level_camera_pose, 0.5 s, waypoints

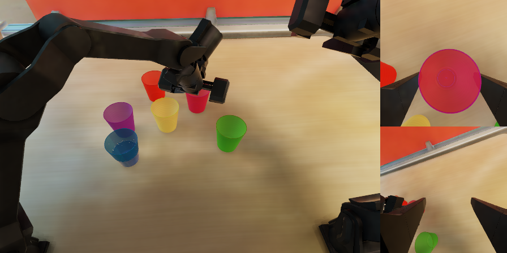R 248 198 393, -15 65 75, 96 28 -5, 73. L 21 402 457, 19 85 50, 94 -1 -33, 86. Camera 465, 0 77 63, 100 0 0
R562550348485565575596528495073 L505600364519585550594499467086

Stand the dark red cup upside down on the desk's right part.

R562549348485564575596528495072 L505601364518585550594499466061
